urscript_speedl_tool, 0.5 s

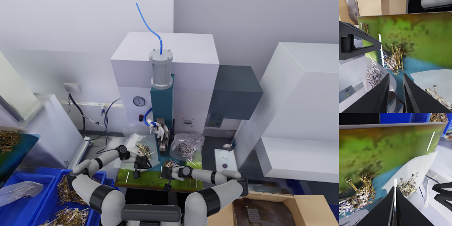R -53 1092 472, -59 76 27, -79 -61 -1, 2. L -139 1056 506, 64 77 -5, -76 64 7, 20. Camera 1201, 0 72 69, 100 0 0

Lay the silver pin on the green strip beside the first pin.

speedl(in_tool([0.016, 0.028, 0.015, -0.05, -0.03, 0.09]), a=5) # right
rq_move(255) # right
speedl(in_tool([-0.002, -0.008, 0.018, 0.01, 0.00, 0.00]), a=5) # left
rq_move(196) # left
